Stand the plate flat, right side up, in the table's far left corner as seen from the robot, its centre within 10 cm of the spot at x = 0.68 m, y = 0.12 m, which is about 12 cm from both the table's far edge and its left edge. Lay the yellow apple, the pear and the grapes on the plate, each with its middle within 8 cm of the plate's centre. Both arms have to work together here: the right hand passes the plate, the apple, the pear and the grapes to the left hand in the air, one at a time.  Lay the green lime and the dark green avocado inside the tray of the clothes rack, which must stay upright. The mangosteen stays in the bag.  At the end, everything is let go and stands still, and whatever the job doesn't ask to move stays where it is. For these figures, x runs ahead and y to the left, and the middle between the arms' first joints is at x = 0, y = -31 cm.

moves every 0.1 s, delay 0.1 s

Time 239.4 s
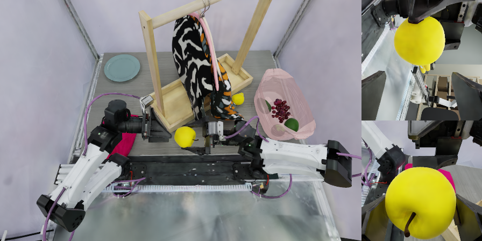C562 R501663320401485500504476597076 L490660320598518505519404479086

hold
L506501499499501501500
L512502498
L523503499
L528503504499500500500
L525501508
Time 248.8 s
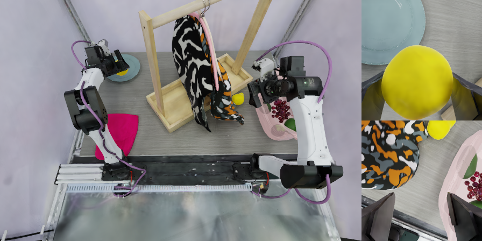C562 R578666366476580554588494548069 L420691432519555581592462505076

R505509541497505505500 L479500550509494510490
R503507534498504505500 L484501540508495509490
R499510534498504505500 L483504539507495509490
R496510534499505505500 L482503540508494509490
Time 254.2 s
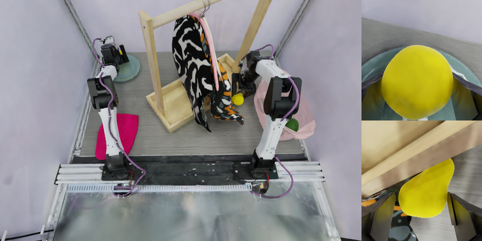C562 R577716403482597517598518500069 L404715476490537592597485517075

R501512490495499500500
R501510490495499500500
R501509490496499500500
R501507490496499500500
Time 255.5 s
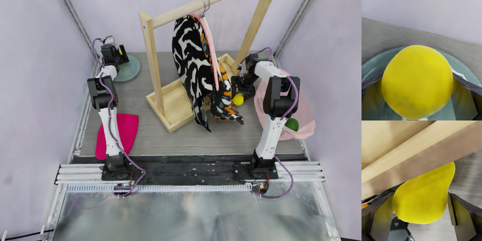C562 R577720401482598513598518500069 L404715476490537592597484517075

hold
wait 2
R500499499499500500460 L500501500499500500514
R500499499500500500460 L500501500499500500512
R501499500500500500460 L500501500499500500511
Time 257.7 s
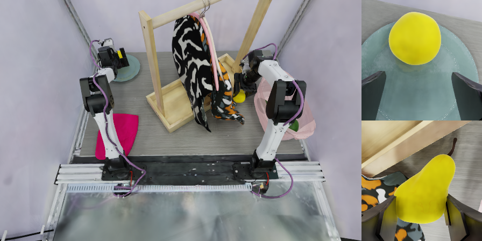C562 R577709399482596521598518502056 L407705458492541591598489514086

R504461495512501500490 L517446458508512514500
R505456493513502500490 L522451450507513515500
R505453493514502500490 L523445456509514515500
R505457493514502500490 L523446464511514515500
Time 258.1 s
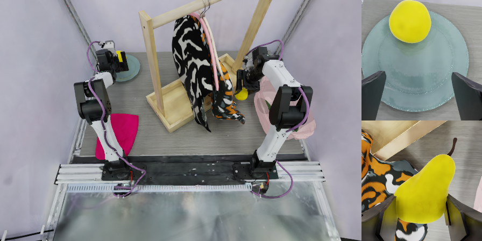C562 R577698398482593532598518503056 L412695445496538592600499505086

R504472493509501500490 L518462474508511512500
R503475487508500500490 L518471471506510512500
R503474482508498499490 L519474468505510512500
R503470476509497499490 L522474460505512513500
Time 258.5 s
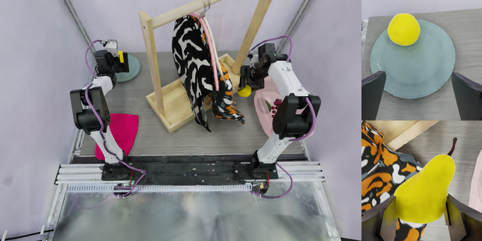C562 R578691394482591538598517504056 L417688436500533594599509496086

R503471481509497499490 L518471469506510511500
R502472480509496499490 L518468469508511511500
R502476477508495499490 L519473467507511512500
R501478470507494498490 L522478459506512513500
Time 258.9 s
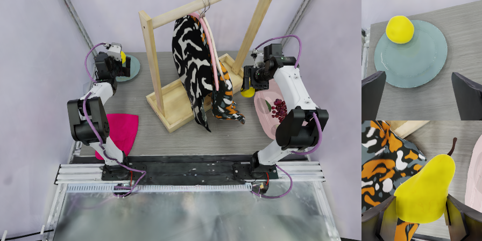C562 R578683388482588544598516509056 L422681427505529596597519489086

R501480476506496499490 L519479468505510511500
R500479475507495499490 L519478468506511511500
R499481474506494499490 L520482465505511512500
R499482468506493498490 L523488457504512513500
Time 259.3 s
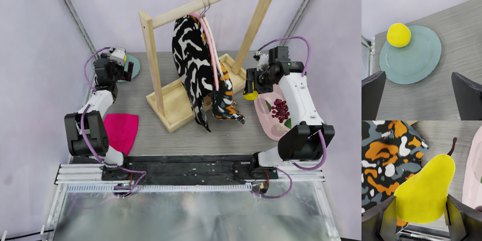C562 R578677380480586548598514515056 L427675418511523597594530482086

R499484475505494498490 L520489466504510511500
R497484473506493498490 L520488466504510511500
R496485471506492499490 L519493464504511512500
R494485466506491498490 L522496458503512514500
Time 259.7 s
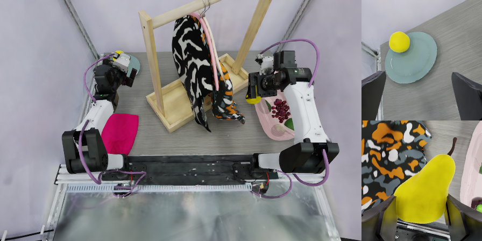C562 R578672371479584551597511522056 L433669408517518597588541477086

R492483462507490498490 L525493454504513515500
R489483461507488498490 L526491455505514515500
R488486462505488499490 L524496457504513514500
R484489461505486499490 L523502458503513514500
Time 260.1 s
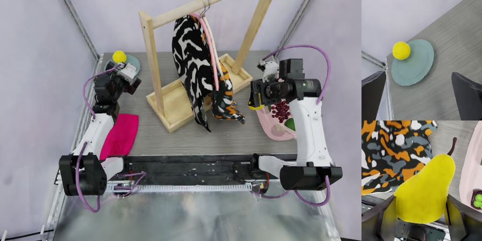C562 R576665359476580555595507532056 L440662395526510596579555472086

R482490460505485499490 L524505458503513515500
R483491463505485500490 L523507461503513514500
R482491464505484500490 L524507461503514514500
R482492465504484500490 L524507461504514515500
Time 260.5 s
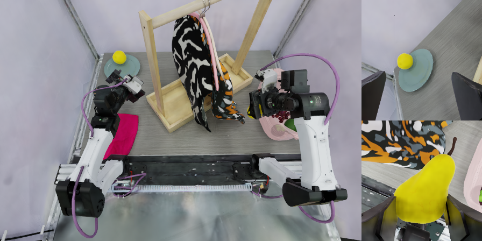C562 R571661346468577556589504545056 L447657384536505593568566470086

R483493471504485500490 L521510466502512513500
R482492474504485501490 L524511465503514514500
R482491476505484501490 L525511466504515514500
R485491483505487501490 L521514472502512513500
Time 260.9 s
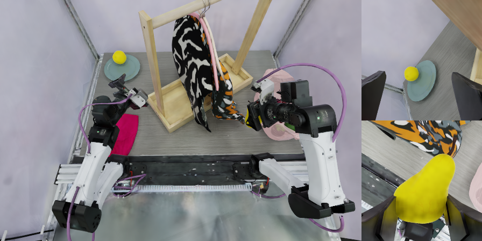C562 R566660336459576551580503560056 L454653373548500588556577470086

R484491485506486502490 L523514471502513513500
R484490487507487502490 L524513470504514514500
R486491491507489502490 L519514475502511512500
R485490492507488503490 L520513473504512513500
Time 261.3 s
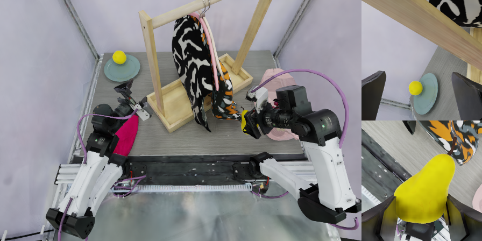C562 R560659329449574544566501576056 L462651364560497580544585470086

R484490495506489503490 L522513472505513515500
R486491498505492503490 L518514478504510513500
R481489498506488503490 L518512476505511513500
R479488500506488503490 L517511476507510514500
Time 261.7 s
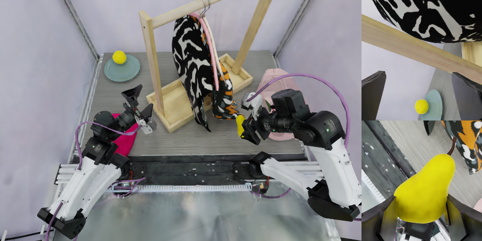C562 R557659325443574537554500584056 L470650355572497569531590471086

R472486500507484503490 L521510470509513516500
R466485501508483503490 L524507466511516516500
R461484506508483503490 L522506469512515517500
R457483508509484504490 L519503471513514516500
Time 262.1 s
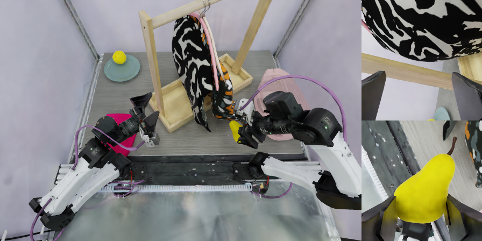C562 R551659320438575523533498594056 L479651345585500553515596477086

R454483509510485505490 L519500470515514516500
R451484508511483505490 L519497470516514515500
R448484507512482505490 L519498470516514514500
R446484507512482506490 L520501472516514515500
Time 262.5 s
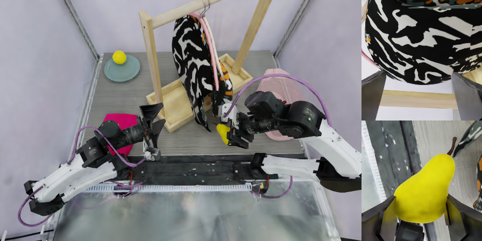C562 R540660319437577512513495599056 L487649333594503535500599490086

R444485506513482506490 L521505475515513515500
R447486506512484507490 L519506478514512514500
R455484506512487508490 L515506483512509512500
R461484507510490509490 L512507487511506510500
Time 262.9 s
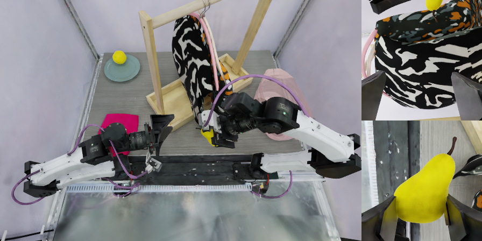C562 R527662318439579504494491599056 L495651324597511520488599503086

R468482506510492510490 L510506490509504507500
R470482505509493509490 L509507493507503506500
R472484504508494508490 L507506496506502505500
R474484505507496508490 L506505498505501504500
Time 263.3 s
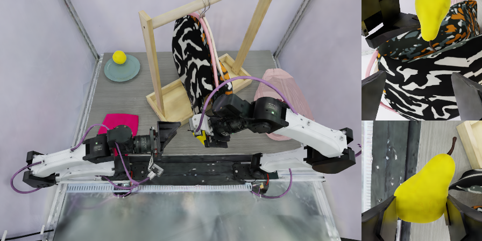C562 R522662318438579501485486598056 L498653321598516514482598511086

R477485506506497508490 L506504497505502504500
R478484506506497509490 L506504496504502503500
R478484505506497509490 L506504497504502503500
R477484504506497509490 L506503496504502502500
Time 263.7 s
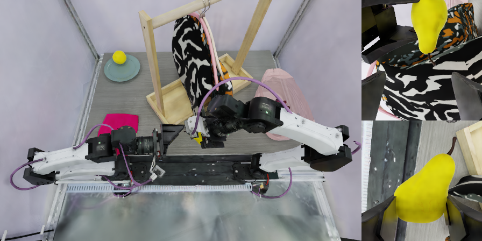C562 R519662318438579501481484597056 L500654319597519512479597514086

R479484504505498508490 L504501498503501501500
R481483505505499508490 L503500499
R484483505504500508490 L501500501
R486484505504500508490 L500501502
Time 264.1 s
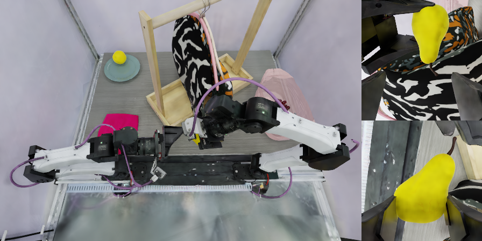C562 R517662317438579500479484596056 L501655318598519511479597516086

R486484505504500508490 L500501502
R486484505504500508490 L500501502
R487486505503501508490 L500502502
R491491503502501505490 L500502502
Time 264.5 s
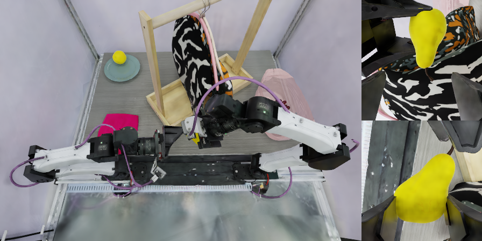C562 R515659318435576501480481596056 L501654318598519511479596517086

R495496502501501503490 L500502501
R498499501 L500502501
hold
hold
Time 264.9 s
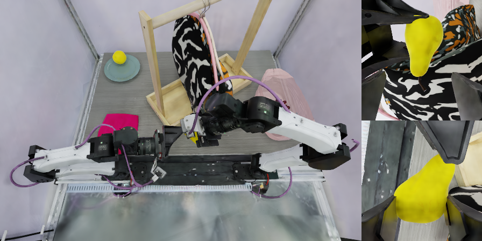C562 R514658319432574503481478596056 L501654319597519511479596517086

R502501500
R502501499
R502501499
R502501499
R502501500
R502501500
R502501499
R502501499
R502501500
